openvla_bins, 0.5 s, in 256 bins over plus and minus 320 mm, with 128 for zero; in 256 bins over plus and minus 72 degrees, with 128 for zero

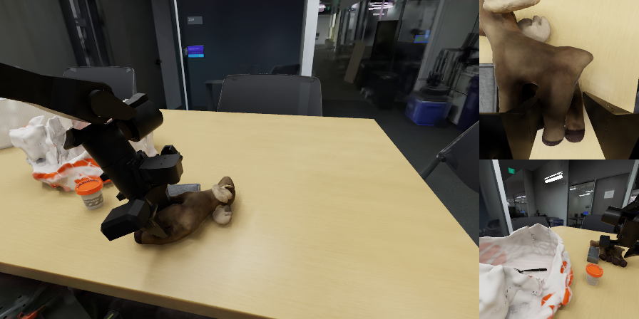R -134 114 457, 42 81 41, 0 45 -89, 48. Camera 339, -2 -89 -45

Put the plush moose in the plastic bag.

128 128 128 128 128 128 62
